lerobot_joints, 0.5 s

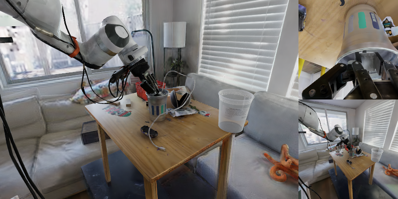R joints 0 3 9 -113 -38 125 87, 632 -1 109, 29 -45 -85, 84 54 0, 27. Camera 147 -463 367, 63 67 -38, 72 -69 -3
{"j1.pos": 0.1, "j2.pos": 3.5, "j3.pos": 9.4, "j4.pos": -112.7, "j5.pos": -37.8, "j6.pos": 124.6, "j7.pos": 87.0, "grip.pos": 31}

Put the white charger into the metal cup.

{"j1.pos": 0.3, "j2.pos": 1.4, "j3.pos": 10.1, "j4.pos": -115.2, "j5.pos": -37.6, "j6.pos": 124.5, "j7.pos": 87.9, "grip.pos": 0}
